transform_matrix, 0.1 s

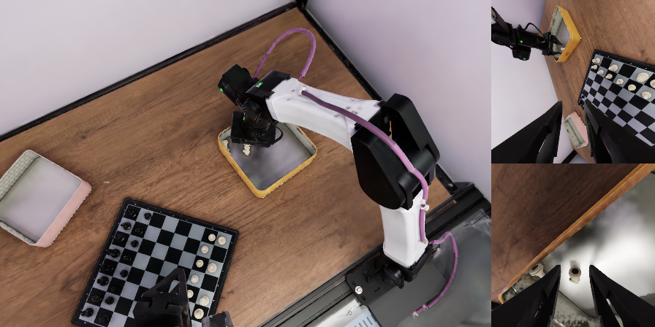R 423 -192 26, 12 8 -99, -58 -80 -14, 39. L 197 79 206, 59 -49 -65, -57 32 -76, 29. Camera 152 -9 750, 29 -19 -94, -52 -86 2
right matrix: 0.804 -0.581 0.125 0.423 -0.592 -0.801 0.083 -0.192 0.052 -0.141 -0.989 0.026; gripper: 0.039
left matrix: -0.580 -0.566 0.587 0.197 -0.810 0.323 -0.490 0.079 0.088 -0.759 -0.645 0.206; gripper: 0.029

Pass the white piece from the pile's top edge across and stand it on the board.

right matrix: 0.804 -0.581 0.125 0.423 -0.592 -0.802 0.082 -0.192 0.053 -0.140 -0.989 0.025; gripper: 0.040
left matrix: -0.580 -0.565 0.587 0.197 -0.810 0.323 -0.490 0.079 0.087 -0.759 -0.645 0.206; gripper: 0.030
